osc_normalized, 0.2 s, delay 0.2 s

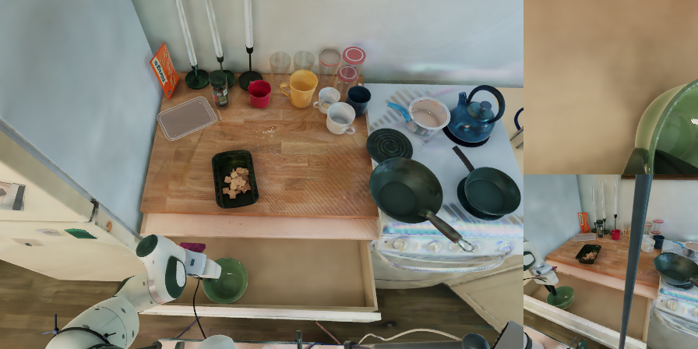R 308 111 -91, -10 -35 -93, -13 -92 36, 10. Camera 107 -83 1108, 45 0 -89, -1 -100 -1

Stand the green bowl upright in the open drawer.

[0.002, 0.005, 0.002, -0.001, -0.012, -0.005, 1.00]
